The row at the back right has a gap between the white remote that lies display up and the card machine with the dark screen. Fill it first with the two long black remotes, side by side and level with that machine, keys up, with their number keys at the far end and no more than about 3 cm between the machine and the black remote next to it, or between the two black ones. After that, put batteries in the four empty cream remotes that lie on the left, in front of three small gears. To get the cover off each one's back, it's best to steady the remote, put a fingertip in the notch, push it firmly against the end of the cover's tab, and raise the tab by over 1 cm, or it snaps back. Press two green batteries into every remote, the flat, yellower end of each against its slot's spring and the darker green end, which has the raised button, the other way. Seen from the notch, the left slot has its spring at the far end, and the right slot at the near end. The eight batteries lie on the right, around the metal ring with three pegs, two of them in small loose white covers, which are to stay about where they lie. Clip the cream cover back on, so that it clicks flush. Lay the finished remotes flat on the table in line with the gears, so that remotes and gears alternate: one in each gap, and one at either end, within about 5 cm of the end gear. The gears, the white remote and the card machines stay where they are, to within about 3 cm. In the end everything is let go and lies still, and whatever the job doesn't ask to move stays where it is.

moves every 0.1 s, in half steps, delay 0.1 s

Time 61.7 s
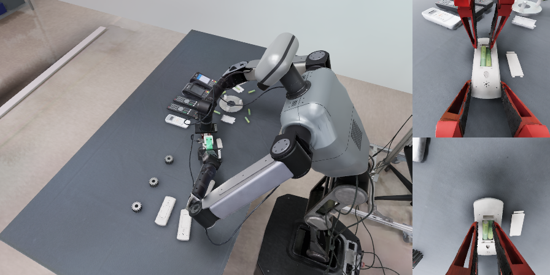C550 R501787487499600508600500507021 L505791472494564577600500508048

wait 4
R500490500
R497480501
R482482502
R463486502
R472506501
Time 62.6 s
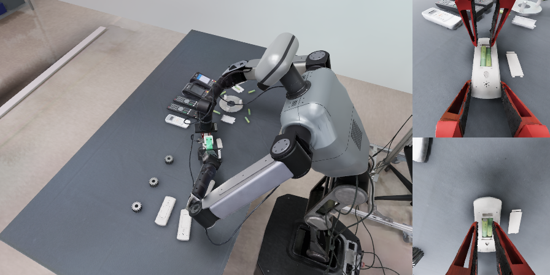C550 R500785488501600509600499507021 L505791472494564577600500508048

R489518490
R505528491
R513534494
R519544494
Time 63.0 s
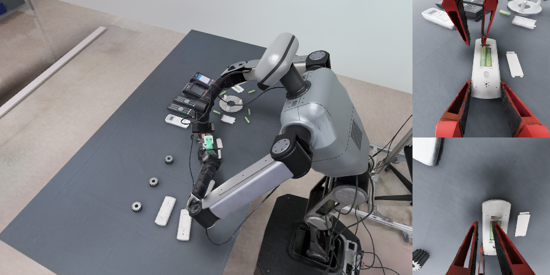C550 R497786488499600510600501507021 L505790472494564577600500508048

R522552491
R526554486
R531552485495502496500
R531552485496502494500
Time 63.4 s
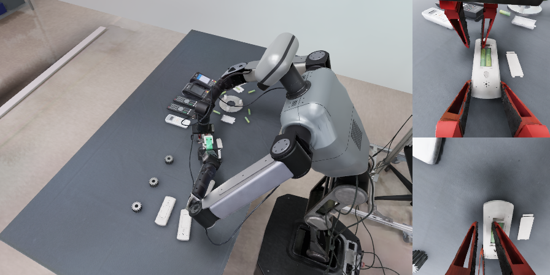C550 R497787488496599511600503509022 L505790472494564577600500508048

R529550485494502494500
R529550485492504493500
R531552485492504493500
R531550485492504493500
R531552485492504493500
R529550485492504493500
R531552485492504493500
R526540486492504493500
R524530487492502493500
R515514488492502493500
R508496490492502493500
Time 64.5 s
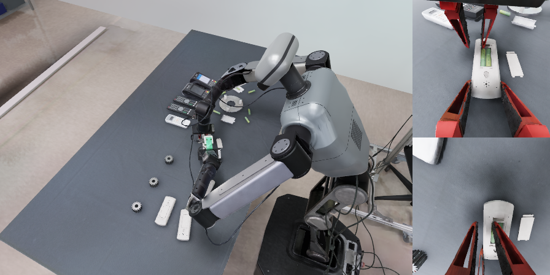C550 R497787488497599511600502509022 L505790472494564577600500508048

R503482492494502494500
R498468499
R487466506
R489470507
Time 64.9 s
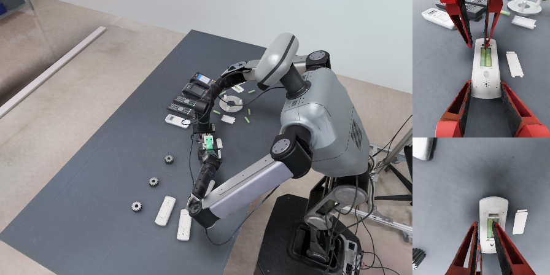C550 R498784487500600508600499508022 L505790472494564577600500508048

R495484502
R497492503
R497496503
R499496504
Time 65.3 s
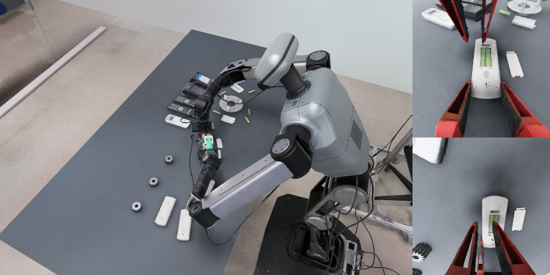C550 R498782487500600508600499508022 L505790472494564577600500508048

R499496504
R499498504
hold
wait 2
R504492499500500500520
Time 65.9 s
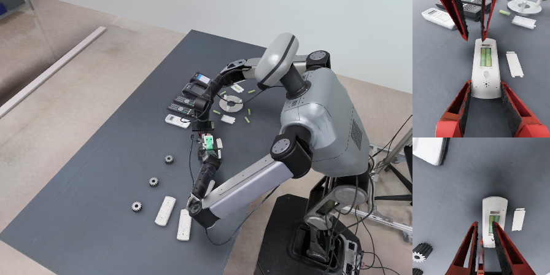C550 R498782487500600508600499508022 L505790472494564577600500508048

R509484499500500500520
R537486496496498501512
R565494495491496501500
R585506500490494499500
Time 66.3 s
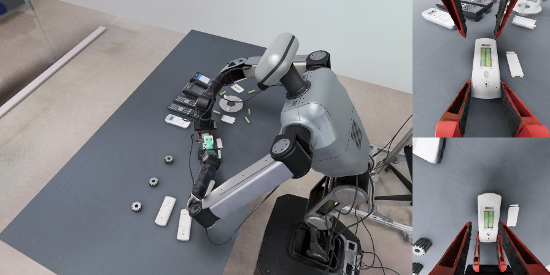C550 R504779485499600505600501509041 L505790472494564577600500508048

R592514502490496499500
R573526502492498497500
R552536503494498498500
R525534502
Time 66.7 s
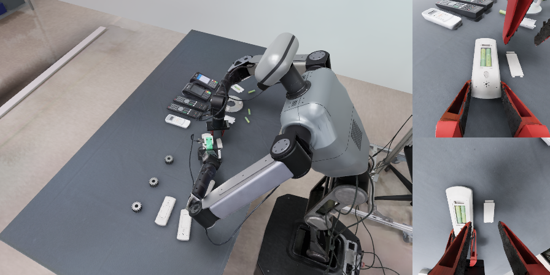C550 R517782486500600501599500512041 L505790472494564577600500508048

R512528496
R502516494
R500510494
R500506494
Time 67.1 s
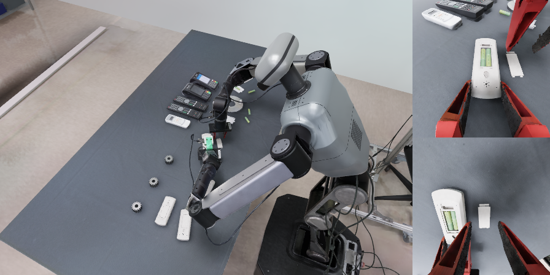C550 R519785486500600500599500511041 L505790472494564577600500508048

R499504496
R499504496
R499504496
R501502496
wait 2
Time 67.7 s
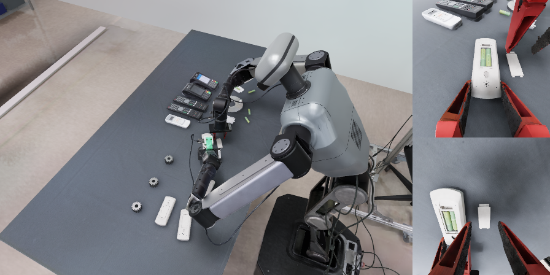C550 R519785485500600500599500511041 L505790472494564577600500508048

hold
R500512506
R500522513500498500500
R500530511
R502530507
R504526501
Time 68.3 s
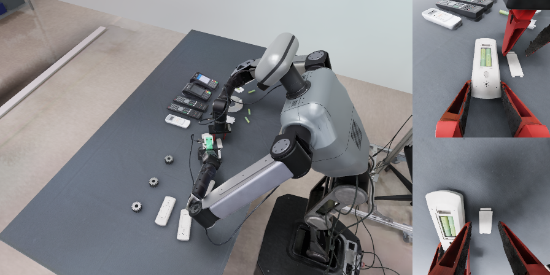C550 R518790486499600500599501513041 L505790472494564577600500508048

R503520499
R503512499
R500504500
hold
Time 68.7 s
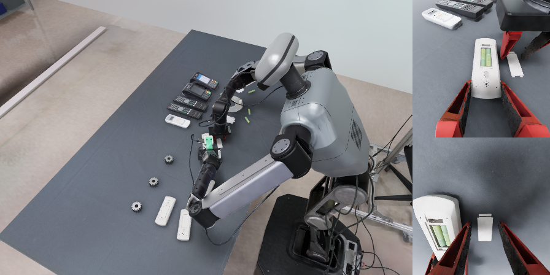C550 R518792487500600500599500512041 L505790472494564577600500508048

hold
R500500500500498500477
R500500500500498500477
R500500500500500500487
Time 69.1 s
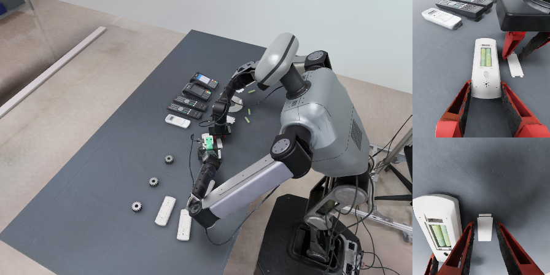C550 R518792487500600500599500513025 L505790472494564577600500508048

R500500500500500500495
R500500500500500500494
R500500500500500500494
R500500500500500500505
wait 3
R501486503
R502470505501502498500
R497438503
R487410506
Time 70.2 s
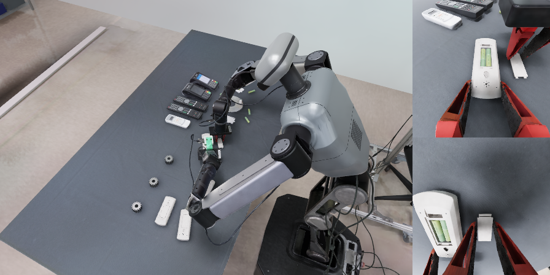C550 R520788486502600499599498512024 L505790472494564577600500508048

R445430506501502504500
R406462508502504505500
R408496504501506503500
R432512487499504502500
